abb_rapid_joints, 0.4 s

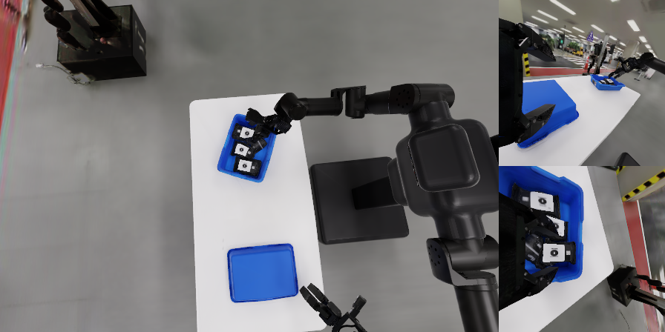R joints -15 -23 0 -93 -62 57 -47, 531 -350 95, 53 -21 -82, -35 -94 1, 80. L joints 2 88 -35 -85 -25 -45 23, 371 345 214, 57 -72 -40, -45 13 -88, 101. Camera 559 103 1282, -2 -23 -97, -100 8 0
T_ROB_R: MoveAbsJ [-15.1,-22.7,0.4,-93.0,-61.6,57.5,-46.7], vmax, fine, tool0;
T_ROB_R: g_MoveTo 79.8;
T_ROB_L: MoveAbsJ [2.4,88.5,-34.7,-85.1,-25.3,-44.8,22.9], vmax, fine, tool0;
T_ROB_L: g_MoveTo 100.8;

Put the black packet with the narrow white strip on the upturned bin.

T_ROB_R: MoveAbsJ [-16.1,-20.9,0.4,-90.2,-60.7,55.3,-47.3], vmax, fine, tool0;
T_ROB_R: g_MoveTo 79.4;
T_ROB_L: g_MoveTo 100.5;
